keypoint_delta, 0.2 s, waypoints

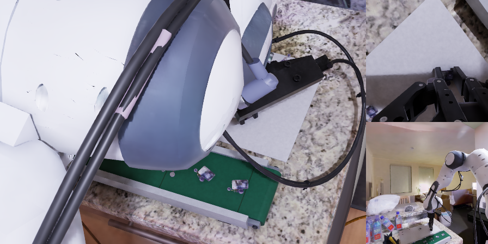R -32 840 530, -3 100 -3, -91 -4 -42, 21. Camera 863, -14 84 52, 99 16 0

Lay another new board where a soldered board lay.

R494492498488500495524502516
